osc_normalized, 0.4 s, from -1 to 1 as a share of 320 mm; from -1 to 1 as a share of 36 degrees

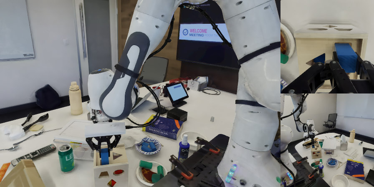R 417 271 172, -2 0 -100, 50 87 -1, 30. Camera -98 571 648, 68 -65 -34, -68 -73 3

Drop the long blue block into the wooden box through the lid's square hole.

[0.000, -0.001, 0.001, 0.000, 0.000, 0.000, 0.99]
